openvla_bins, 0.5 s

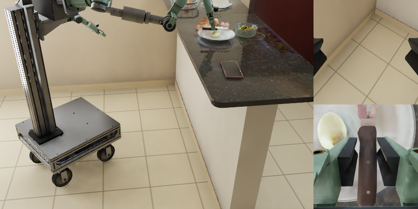R 329 -454 2013, 31 81 50, -4 54 -84, 21. L -475 -610 3009, 54 32 78, 69 37 -63, 75. Base. Head -48 26. Camera 789, 0 -84 -54

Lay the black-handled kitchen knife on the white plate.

129 144 139 128 126 127 0 128 128 128 128 128 128 255 128 128 128 128 128
